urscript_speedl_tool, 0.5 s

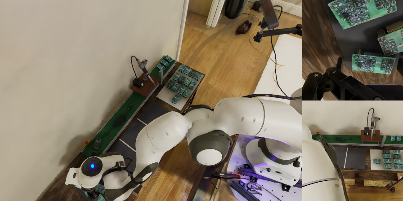R -317 972 69, -32 93 -15, 64 10 -76, 88. Camera 993, 0 86 51, 100 0 0

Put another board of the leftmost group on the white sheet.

speedl(in_tool([0.000, 0.000, 0.001, 0.01, 0.00, 0.00]), a=5)
rq_move(126)
